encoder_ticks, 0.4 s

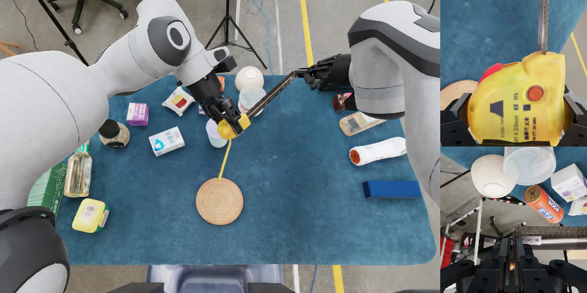R joints 8 8 -20 -120 66 137 32, 653 -283 284, 52 50 -69, -70 72 0, 4. L joints -15 26 -4 -95 -38 95 -6, 500 -81 249, -51 -50 -71, -50 -50 71, 67. Camera 215 -55 825, 38 0 -93, 0 -100 0
2141,2139,1823,683,2802,3605,2417,4,1877,2339,2003,968,1617,3130,1975,67

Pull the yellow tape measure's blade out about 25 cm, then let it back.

2090,2262,1804,848,2775,3512,2443,0,1878,2339,2004,967,1617,3133,1975,27
